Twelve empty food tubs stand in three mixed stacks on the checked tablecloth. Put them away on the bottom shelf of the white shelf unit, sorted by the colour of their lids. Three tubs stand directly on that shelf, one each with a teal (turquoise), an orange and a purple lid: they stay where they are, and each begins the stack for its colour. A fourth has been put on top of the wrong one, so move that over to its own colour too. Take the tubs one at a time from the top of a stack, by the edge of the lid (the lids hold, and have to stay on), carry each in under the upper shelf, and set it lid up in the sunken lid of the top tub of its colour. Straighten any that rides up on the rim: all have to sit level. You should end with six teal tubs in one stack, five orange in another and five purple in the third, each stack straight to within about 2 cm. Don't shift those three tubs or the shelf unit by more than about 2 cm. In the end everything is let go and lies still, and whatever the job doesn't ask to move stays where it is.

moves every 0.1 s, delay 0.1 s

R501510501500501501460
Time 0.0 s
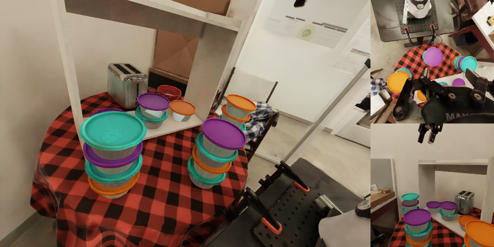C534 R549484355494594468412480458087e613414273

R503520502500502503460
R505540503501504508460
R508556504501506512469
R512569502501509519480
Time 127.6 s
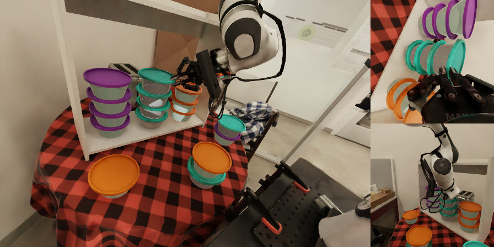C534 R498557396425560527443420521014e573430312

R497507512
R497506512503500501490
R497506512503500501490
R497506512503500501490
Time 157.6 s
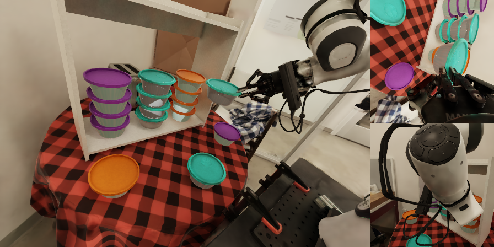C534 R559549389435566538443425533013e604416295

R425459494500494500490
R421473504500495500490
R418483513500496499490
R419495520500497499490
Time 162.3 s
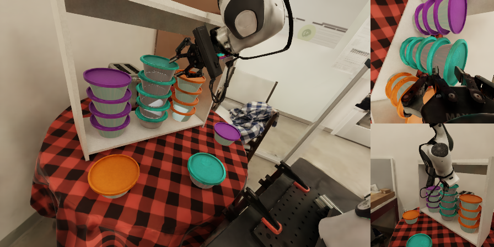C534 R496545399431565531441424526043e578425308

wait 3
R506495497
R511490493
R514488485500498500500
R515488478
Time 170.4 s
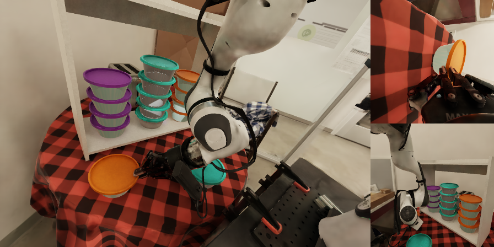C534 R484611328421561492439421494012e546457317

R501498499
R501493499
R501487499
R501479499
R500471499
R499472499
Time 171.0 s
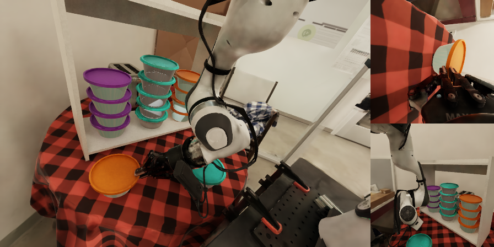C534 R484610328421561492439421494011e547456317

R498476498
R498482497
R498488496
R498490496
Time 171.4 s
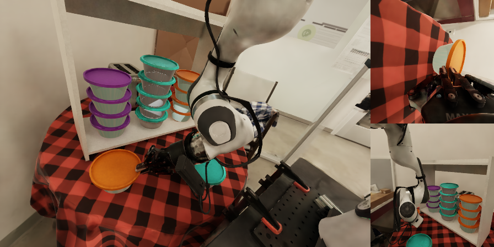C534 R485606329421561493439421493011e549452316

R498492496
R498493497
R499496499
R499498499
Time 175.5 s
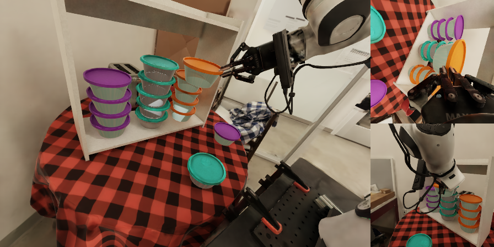C534 R536532383425560527443420520011e607415287

R500502576500512500490
R493514573499511500490
R489520570499510500490
R487522562499509500490
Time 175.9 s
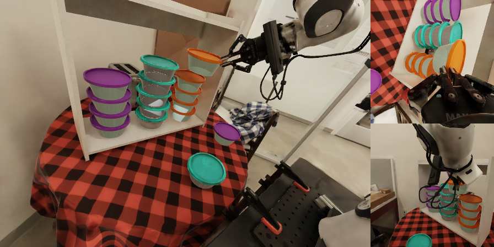C534 R537530401428560534446420526011e602416294

R487520557500508500490
R487516550501507501490
R488512545501506502490
R489511538501505502490
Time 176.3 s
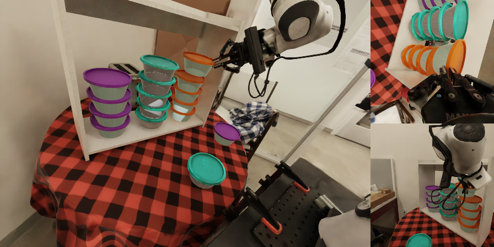C534 R534536414430561538447421530011e593420305

R490510533501504502490
R493512524501503502490
R495513517501503502490
R497513511501502503490
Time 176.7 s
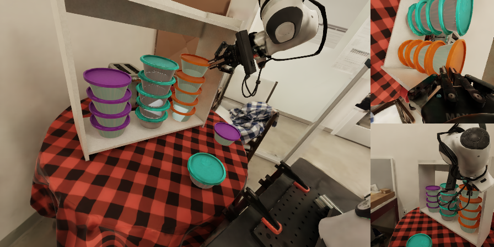C534 R532540421432562539447421531011e588424311

R497511507501502503490
R497509506502501503490
R497507506503500503490
R496503506503500503490
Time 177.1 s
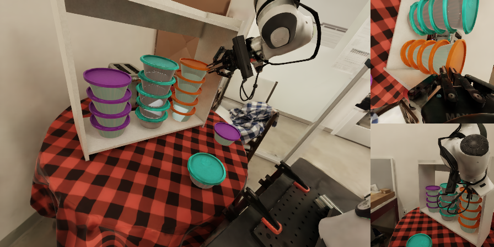C534 R532544421433562540448422534011e586425313

R497502506503500502490
R497502505503499502490
R497502505503499502490
R497502505503499502490
R497502505503500502490
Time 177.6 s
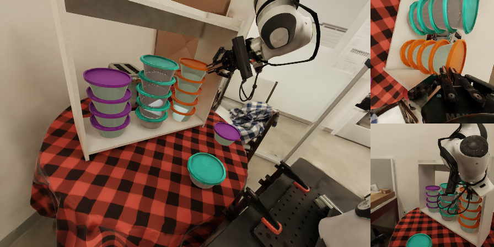C534 R532544422432562540448422533011e586425314

R498502505502500502533
R499501504502500502533
R500501503501500501532
R501501501500500500523
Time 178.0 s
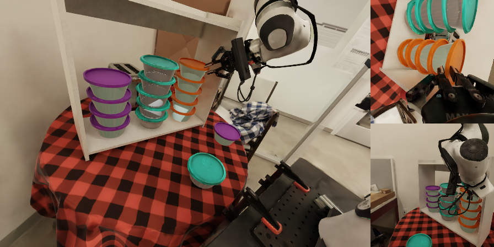C534 R531545423431560541449420532025e586426315

R500500499500500500513
hold
hold
hold
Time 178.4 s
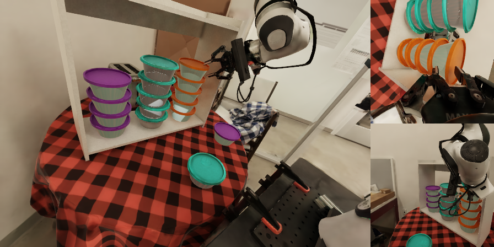C534 R531545423431559541450420531044e586426315

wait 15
R509494495
R516489491
R527489488500499499500
R536490486500497499500
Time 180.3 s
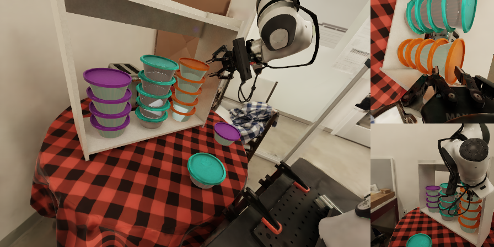C534 R533544422431559542450419532044e587425314

R542503486500495499500
R545514486500494500500
R549534488500492500500
R552550489499490500500
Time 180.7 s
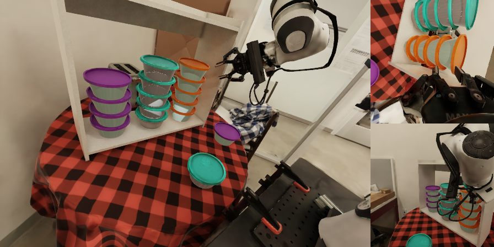C534 R545544419431559541449419530044e592423312

R556560490499488499500
R559567491499488499500
R561570491498488499500
R562569490498487499500
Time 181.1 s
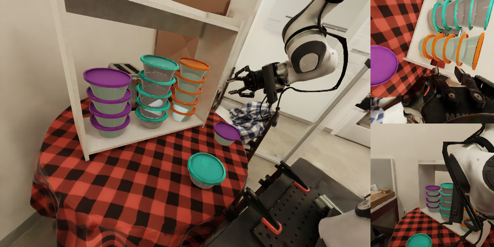C534 R561558415427558536448419525044e594427320

R562568490499488499500
R562567491499488498500
R560567490499489498500
R559566489498490499500
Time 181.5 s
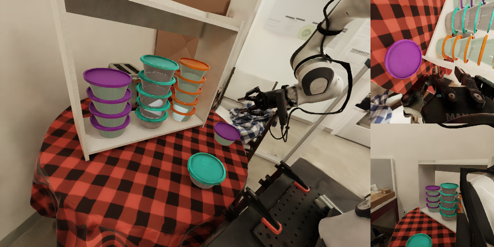C534 R580575410425558531446419520044e597437333

R552561489498491499500
R547556490497492499500
R539547491497493499500
R532540492497493500500
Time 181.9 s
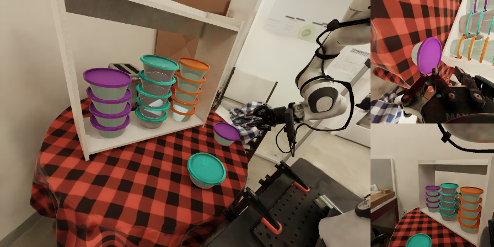C534 R595589406424559528444419518044e602448343

R526533493498494500500
R522529494498494500500
R516522495497495500500
R510516496497495500500
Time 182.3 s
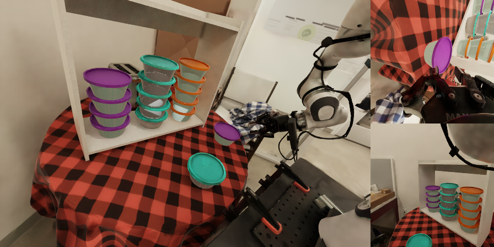C534 R602597405424559526444419517044e605454348

R506512497497496500500
R504509497497496500500
R504508496497496500500
R504508496497496500500
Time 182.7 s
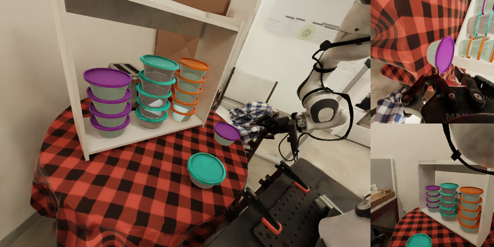C534 R603598405423559526443419516044e606456349

R504508497497497500500
R503507499
R502504500
hold
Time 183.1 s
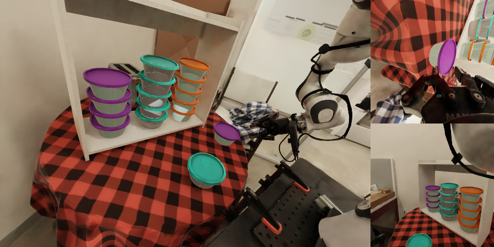C534 R604600404423560522442420515044e606458350

hold
R499497501
R499497500
R499498499
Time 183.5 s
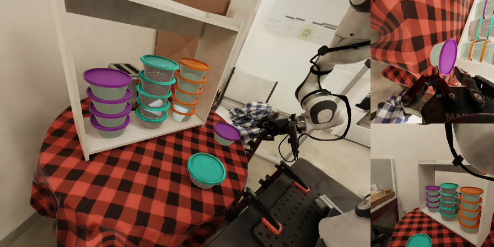C534 R604601404423560521443420517044e606459350

R499498499
R499498499
R499498499
R499498499
R499498499
R499498499
R499498499
R499498499
R499498499
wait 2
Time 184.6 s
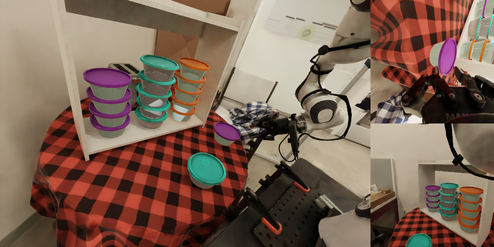C534 R604600404423559522443420517044e606459350

hold
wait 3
R495509502
R490518503
R482527505
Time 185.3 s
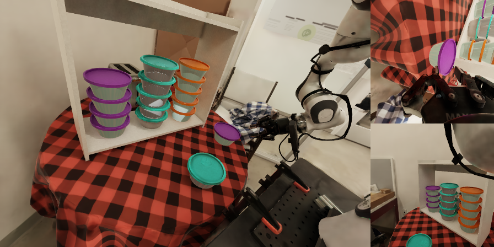C534 R604600404422559522443419517044e606459350

R479535508
R484533510
R487531512
R490528513503501498500
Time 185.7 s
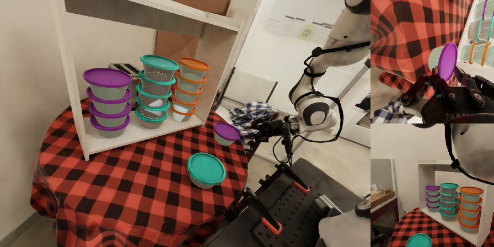C534 R598605403421559520444419518044e605461351

R494523513503501498500
R496520512503501498500
R499517511503501498500
R501515510503501498500
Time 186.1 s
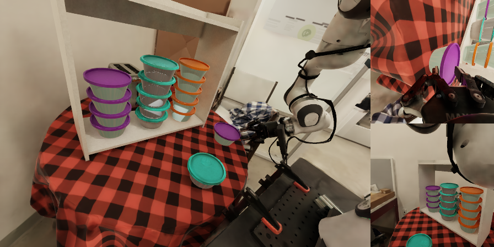C534 R595608404421559519444419518044e603464353

R502514509503501498500
R502514509503501498500
R502514509503501499500
R502514509503501499500
R501513507
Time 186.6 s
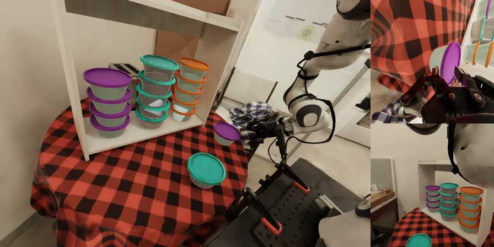C534 R595608405422559520444419517044e603465353

R501510504
R501505503501500499460
R501500502501500500460
R501497501501501500460
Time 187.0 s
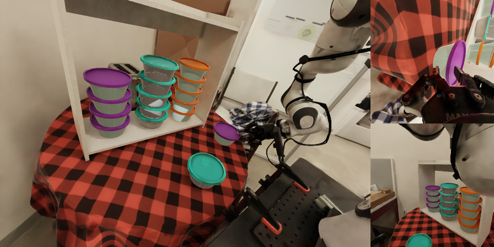C534 R595612406422559521443420516036e603468354

R501496501500501500469
R501496499500501500479
R501498498500501500488
R501498498500500500488
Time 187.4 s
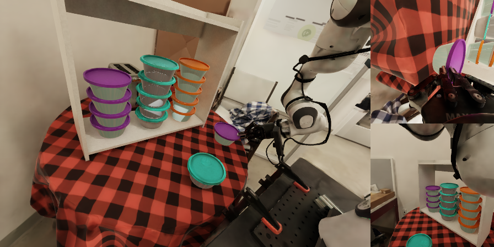C534 R595612407422559522443419516011e603467354

R501498498500500500488
R501498498
R501498498
R501498498
R501498498
R500492498
R500487498
R499478498
R497470498
R496473499
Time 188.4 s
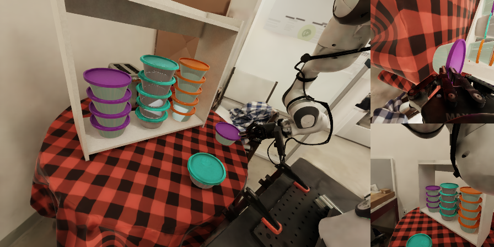C534 R596610407423560523442420516011e603466353

R497478498
R497485496
R497490495
R497493495498498501490
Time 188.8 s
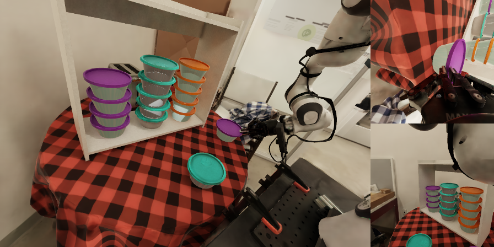C534 R596606408423559524443420516011e604462352

R497493496498498501490
R497493498
R497493499
R497495500
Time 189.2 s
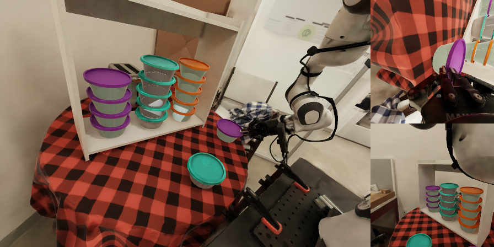C534 R596605407423560523442420515011e604461351

R497497500
R498499499
hold
hold
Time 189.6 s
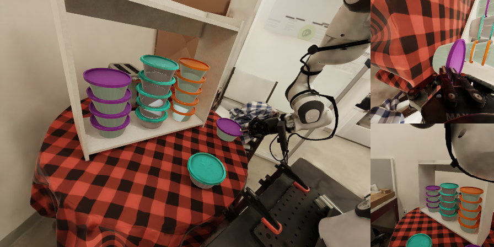C534 R595604406423559522443420516011e603461351

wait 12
R493494497
R486486493
R471470485500499500490
R458455477500498500490
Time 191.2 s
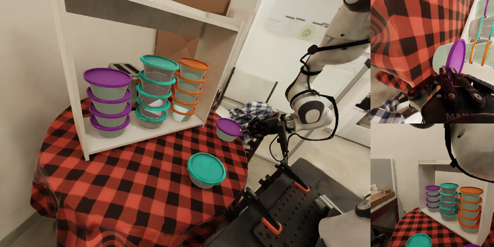C534 R594603406422559521443419516011e602459350

R447442471
R443434466500498498490
R443432462500498497490
R443431460500498497490
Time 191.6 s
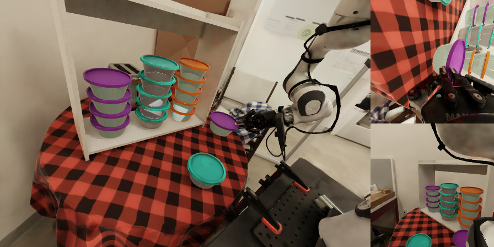C534 R580591400420558518444418514011e597448342

R444432458501497498490
R445433457501497498490
R446434457501497498490
R446435457500497498490
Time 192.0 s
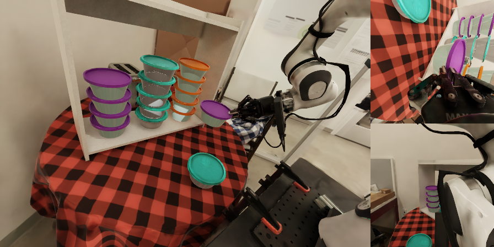C534 R562574390420558515443418511011e594432326

R446436458500497498490
R446437458501497497490
R445440459501498497490
R445441459501499498490
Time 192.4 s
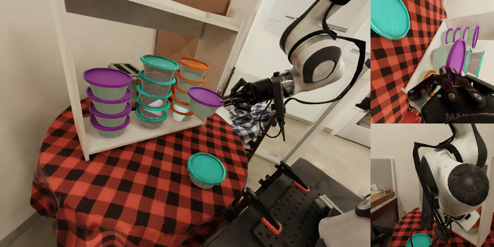C534 R544557380419558511443419509011e597421308

R443444460
R442446462502501498490
R439451466502503499490
R436454469502504499490
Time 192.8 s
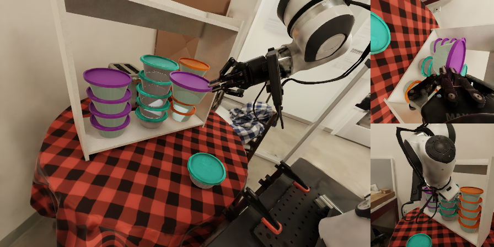C534 R525543369420559507442419507011e601416292

R433463476501505499490
R430471483501505499490
R425483497501506499490
R422494508501506499490
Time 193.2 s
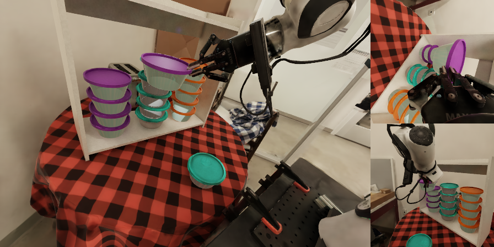C534 R505532360419559508442419507011e601415285

R423508520500506498490
R426519528500506498490
R433524532500506497490
R439525534500506497490
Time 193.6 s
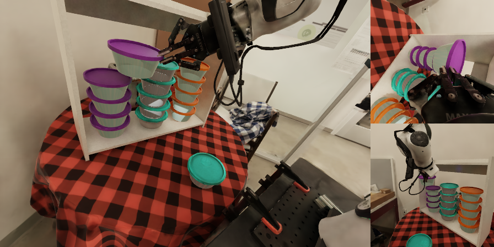C534 R484530362419558510443419508011e591417291

R448522532501505498490
R453518530501505498490
R460514526501505499490
R465512523501504499490
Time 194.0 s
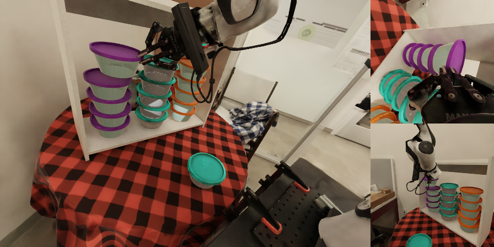C534 R471536369420559511442419509011e578423300

R470511519500504499490
R475511516500504498490
R482513511500504498490
R488516506500504498490
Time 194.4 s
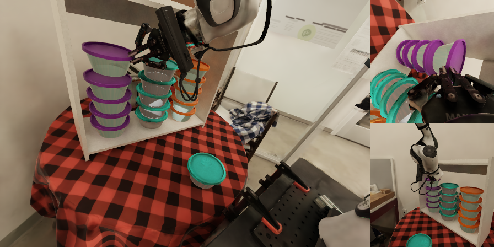C534 R463538374420558512442419510011e572427305

R493516503500503498490
R496516501501503498490
R497513501502503499490
R498511501502503499490
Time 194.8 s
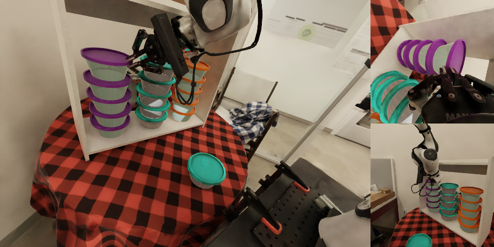C534 R462543375420559512442420512011e570429307

R497507502503502499490
R497504502503502499490
R497503502503501499490
R497503502502501499490
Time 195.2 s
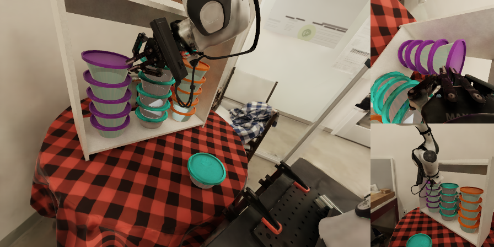C534 R462544375420559513442419512011e569430308

R497503502
R497503502
R498503501502501499532
R498502501502501499532
R500502500501501499532
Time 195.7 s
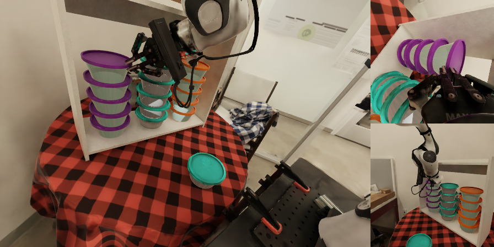C534 R461544375420559514442419511016e568430308

R501503500501501499522
R502503500500501499513
R502502500
hold
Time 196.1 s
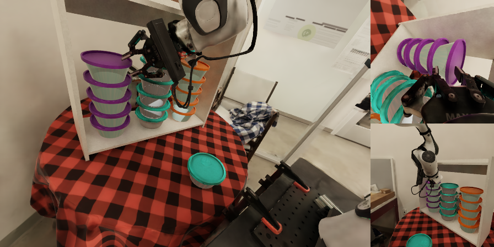C534 R461545375421559515442420511043e568430308

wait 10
R508494498
R516489496
R530488494500497501500
R544489491499495502500
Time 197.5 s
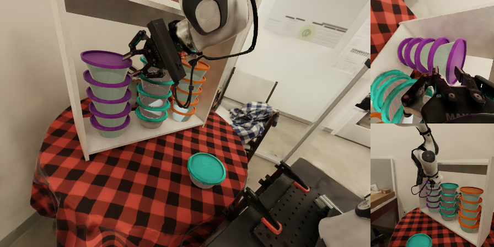C534 R462545376421560516441420511043e569430307

R560499488499491503500
R571509485499487505500
R578521483499483507500
R581530481498480508500
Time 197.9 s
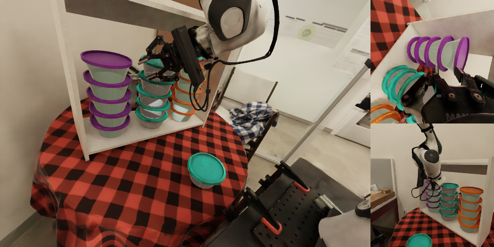C534 R476546376420559511442419508043e575426307

R581534479498478509500
R579536478498477509500
R575538477498477510500
R572541477497477510500
